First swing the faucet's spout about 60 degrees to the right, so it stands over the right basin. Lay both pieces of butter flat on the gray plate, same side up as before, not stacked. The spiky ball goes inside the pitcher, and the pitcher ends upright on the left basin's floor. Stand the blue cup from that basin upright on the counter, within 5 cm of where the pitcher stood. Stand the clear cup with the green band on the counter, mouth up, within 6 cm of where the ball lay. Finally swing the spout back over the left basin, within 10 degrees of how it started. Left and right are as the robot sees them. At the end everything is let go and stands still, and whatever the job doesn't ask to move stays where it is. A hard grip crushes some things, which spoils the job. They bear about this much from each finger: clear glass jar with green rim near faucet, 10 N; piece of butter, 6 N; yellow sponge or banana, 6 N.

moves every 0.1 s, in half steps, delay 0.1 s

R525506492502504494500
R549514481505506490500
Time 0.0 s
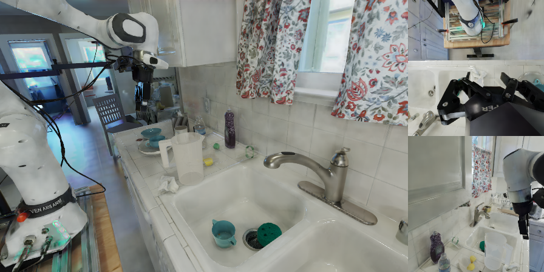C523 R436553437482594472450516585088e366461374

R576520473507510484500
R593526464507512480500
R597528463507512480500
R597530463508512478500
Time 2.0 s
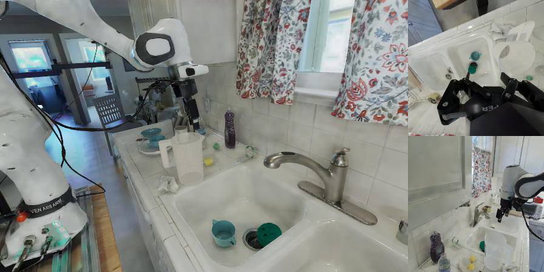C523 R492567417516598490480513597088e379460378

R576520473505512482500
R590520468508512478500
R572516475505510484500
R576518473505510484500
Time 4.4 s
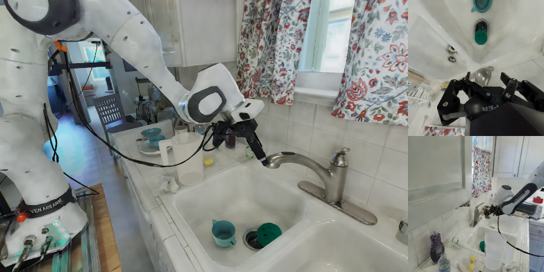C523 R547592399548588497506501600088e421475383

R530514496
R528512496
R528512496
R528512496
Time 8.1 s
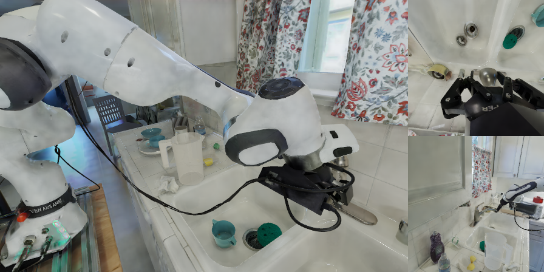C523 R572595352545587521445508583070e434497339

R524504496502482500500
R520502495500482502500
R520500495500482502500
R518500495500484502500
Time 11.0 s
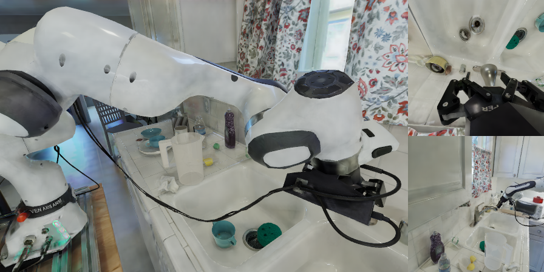C523 R577587346543585529435508576088e435503336

R421450535488470503500
R430488555488470503500
R439516576490468503500
R442528580490466503500
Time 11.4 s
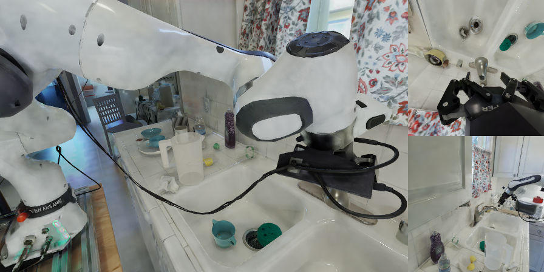C523 R570580352539587532425510565088e430496335

R447528572490466503500
R447526570488466501500
R449524571486464501500
R451522567484466501500
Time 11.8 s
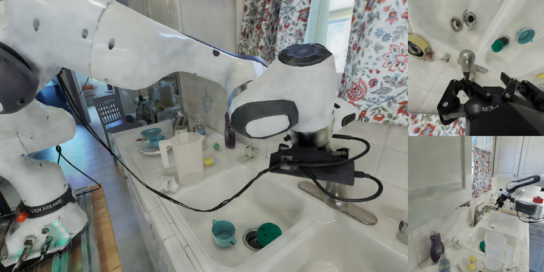C523 R566583363533587536415510552088e430495336

R451522569484466499470
R453524571484464499470
R453522565484466499473
R455524567482466499484
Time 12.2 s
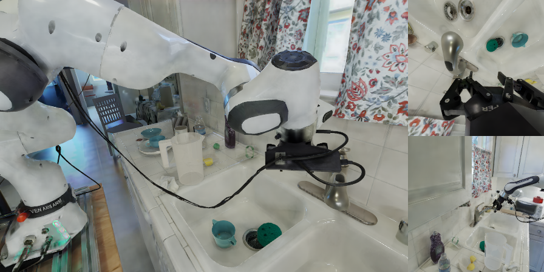C523 R560587378526588539406512533064e431494338

R455524569482464499494
R458522563484466499500
R457522567484464499500
R457522567484464499500
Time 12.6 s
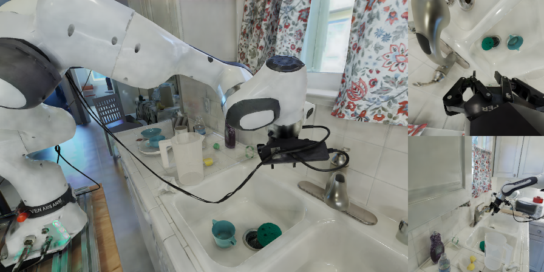C523 R556590388520590540402514518058e432494340

R460522561484466499500
R459524565484464497500
R457526567486464497500
R460524561486466497500
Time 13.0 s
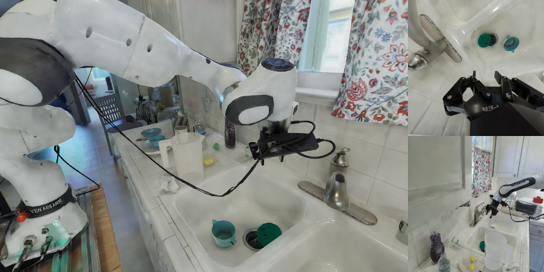C523 R550593401512592538401514496058e434494344

R457526565486464497500
R455528567486462497500
R458526561488466497500
R456528563488464497500
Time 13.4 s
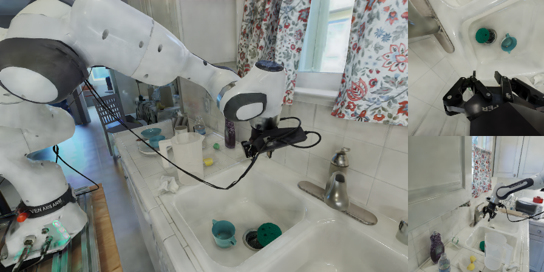C523 R544596411506593536403514480058e435494347

R453528565488464497500
R456528559490466497500
R454528563490464497500
R450530563490462497500
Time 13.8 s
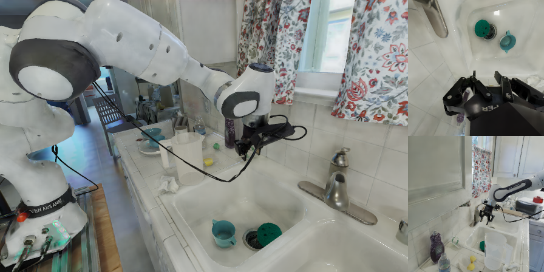C523 R537599423499595533409513460058e437495352

R452528557490466495500
R450528561490464495500
R446528562490464495500
R448526557490466497500
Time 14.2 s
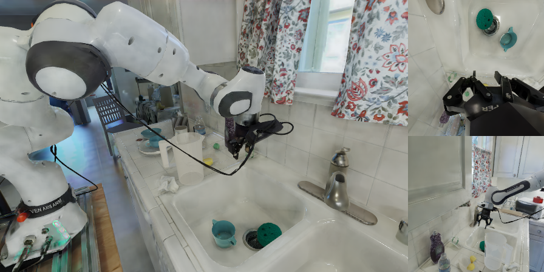C523 R529603433494596529418512444058e439495356

R448528561490464497500
R446528560488462495500
R450528557490464495500
R448528561490464495500
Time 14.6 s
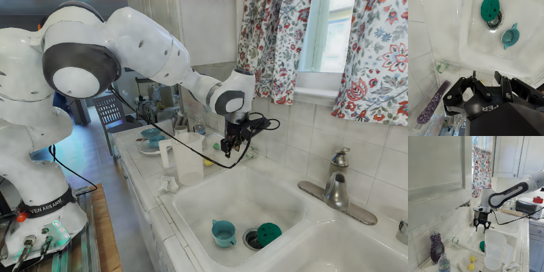C523 R521606443489597524430509429058e441496360

R448528561490462495500
R452528557490466495500
R450528559490464495500
R450530561490462495500
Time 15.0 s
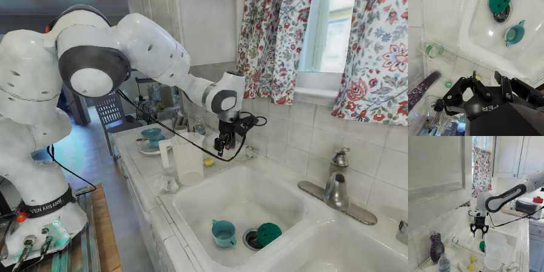C523 R512609453486597518444507418058e442497366

R454528557490464495500
R458528555492466495500
R464526550492468495500
R473524544492472495500
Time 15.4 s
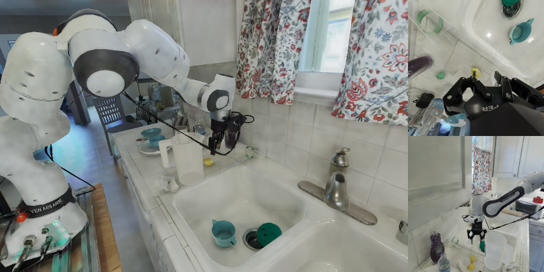C523 R503612463483598512460504409058e444498372

R481522537492476495500
R494518526494484496500
R501516520494486496500
R503516516496488496500
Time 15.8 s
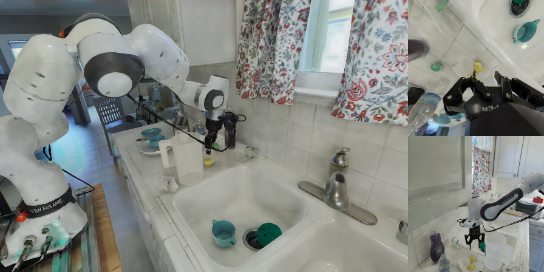C523 R499613468482598508469502405058e444499376

R503516514496490496500
R503514514496490496500
R503514514496490494500
R503514516496490494500
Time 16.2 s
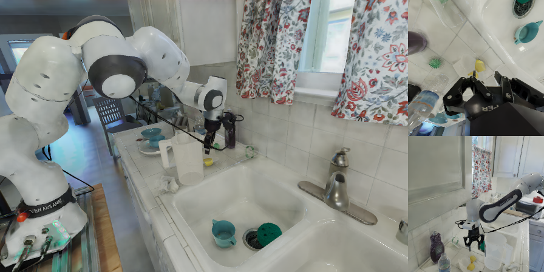C523 R497615470481598506474501403058e445500378

R503514516496492494500
R505512512496494496500
R510510507496496496500
R512508503496498496500
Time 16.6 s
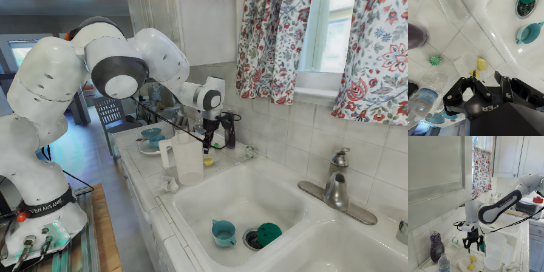C523 R496615472481598505477501403058e445501379

R514508501496498496500
R514508499
R510508501
R506506502
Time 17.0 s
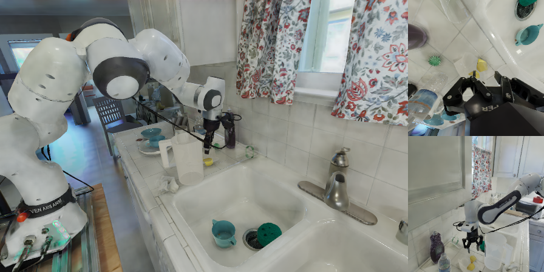C523 R497616472482598504478500402058e445501380

R504502502
hold
hold
hold
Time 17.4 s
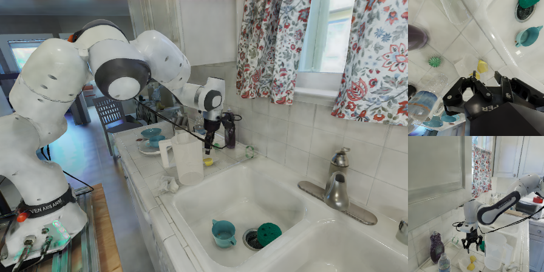C523 R497616472483598504479500402058e446502381

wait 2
R496522500500500500500
R494542500500496498500
R492560501
R491564507
R493560512506498498500
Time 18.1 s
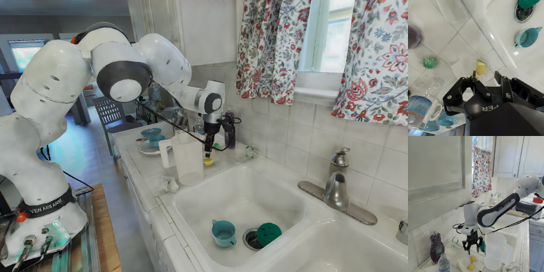C523 R497622471483598501481497402058e447504382

R497548514506498498500
R499538514506500498500
R501530514506500498500
R503524514506500496500
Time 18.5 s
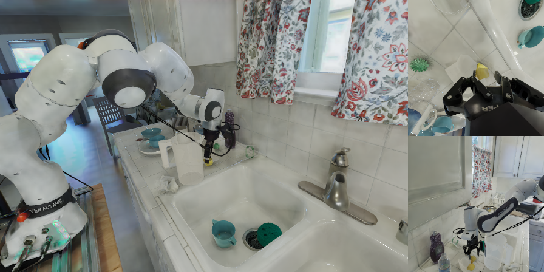C523 R495628471482598501482497402058e448507383

R503522514506500496500
R503522514506500496500
R503522514506502496500
R503518514506502496500
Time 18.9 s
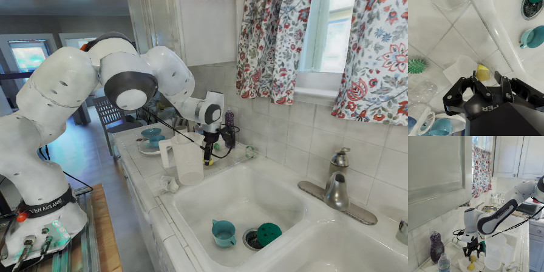C523 R495632471482598500483497402058e449509383

R503512512506502496500
R505508512506502496500
R505504512506502496500
R505502512506502496500
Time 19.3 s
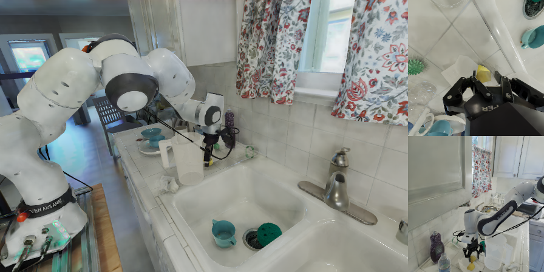C523 R495633471482598501483498402058e449510383

R505502512506502496500
R501504508
R500504504
R496502502
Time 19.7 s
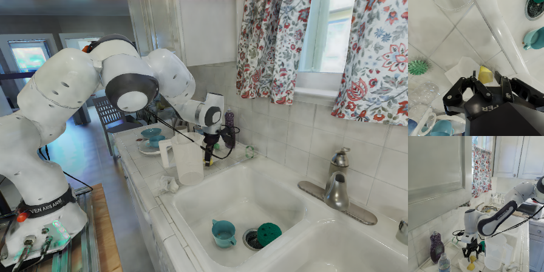C523 R496633473483599503482500402058e449510383

R496500500
R494500498
R496498498
R496498498
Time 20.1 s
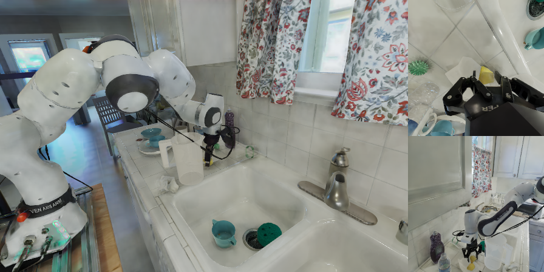C523 R495634473483599504482501402058e450510383

R498498496
R500496496
R500496496
R500496496
R500496496
R500496496
R500496496
R500496496
R500498496
R500498498
hold
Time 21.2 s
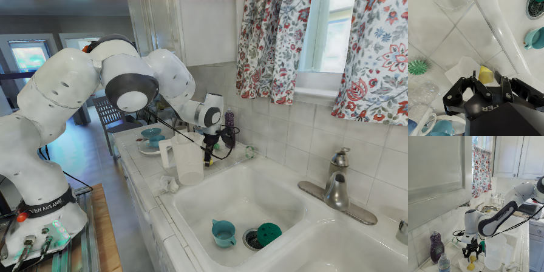C523 R495633473484599504482501402058e449510383

hold
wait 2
R500500500500500500472
R500500500500500500472
R500500500500500500475
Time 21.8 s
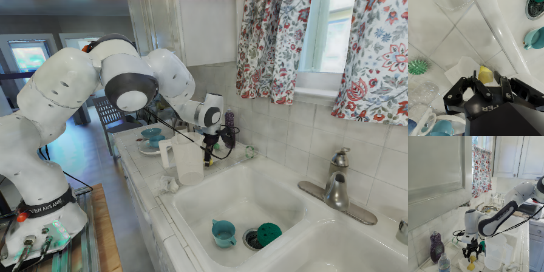C523 R495633473484599503482500402045e449509383

R500500500500500500485
R500500500500500500495
hold
hold
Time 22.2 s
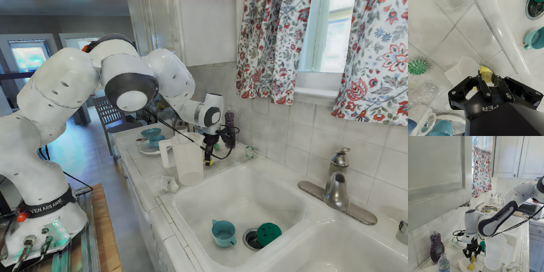C523 R495633473484599503482500402030e449509383

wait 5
R500480500
R500458502
R498438502
R494424502
R490440497
R487460491496500506500
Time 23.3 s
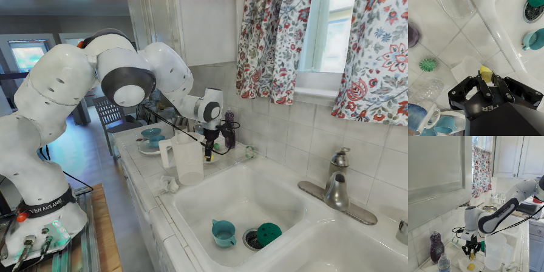C523 R497625474486599505481502402030e448506383

R485480491495500508500
R484492493497500508500
R486496495497500508500
R488496497499500508500
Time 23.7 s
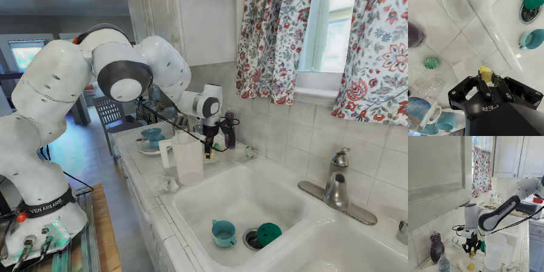C523 R496624473486599504481501402030e446503382

R490494499500498506500
R496494502
R498496502
hold
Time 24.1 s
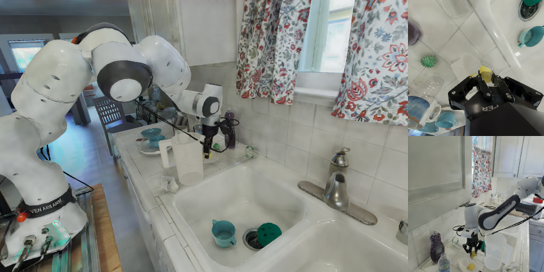C523 R495623472484599503481500402030e446503382

R504502502
R504502502
R504502502
R504502502
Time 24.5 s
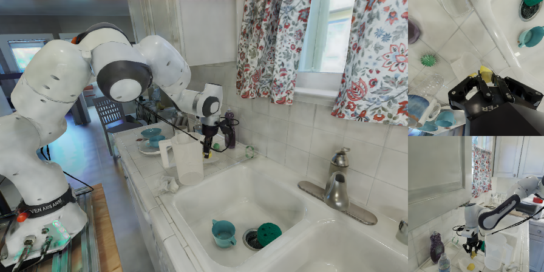C523 R495622472483599503482500402030e446503382

R504502504
R504502504
R504502504
R502502504
R502504504
R500504502
